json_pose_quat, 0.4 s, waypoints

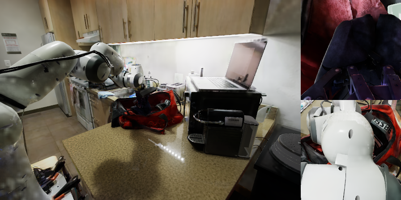R 753 318 91, 18 9 -98, -98 1 -18, 35. Camera 93 -515 530, 63 70 -33, 74 -67 -2
{"arm": {"position": [0.753, 0.318, 0.091], "rotation": [0.094, -0.703, 0.705, -0.033], "gripper": 0.035}}

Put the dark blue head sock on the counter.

{"arm": {"position": [0.746, 0.314, 0.097], "rotation": [0.081, -0.704, 0.705, -0.031], "gripper": 0.000}}
